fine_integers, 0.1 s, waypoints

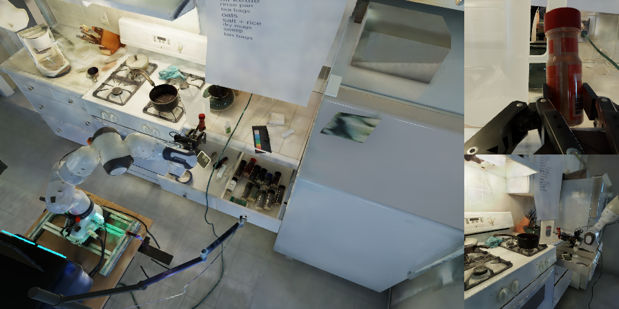R 692 -352 256, 100 0 10, -1 -100 2, 36. Camera -294 -975 1638, 52 22 -82, 39 -92 0
69156,-35213,25586,20954,194,23150,3615

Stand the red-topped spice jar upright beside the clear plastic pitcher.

71058,-37007,25652,19467,-348,24216,0
